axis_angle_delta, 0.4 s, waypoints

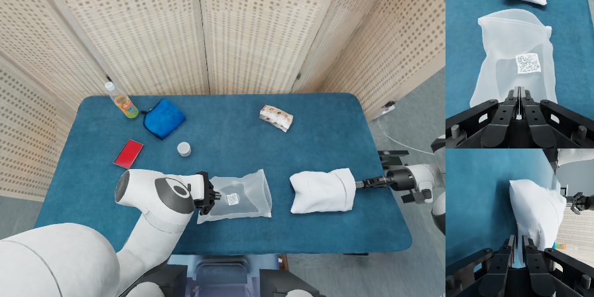R 418 -499 45, -9 91 -40, -4 40 92, 10. L 349 34 95, 8 -58 -81, -99 -12 -1, 1. Camera 246 3 756, 40 2 -92, 4 -100 -1

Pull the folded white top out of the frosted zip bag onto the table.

right position: 0.0 0.3 0.1; rotation: -0.91 0.11 0.40 0.2; gripper: 0.0
left position: -0.4 0.7 -0.8; rotation: 0.85 0.51 0.13 1.2; gripper: 0.0
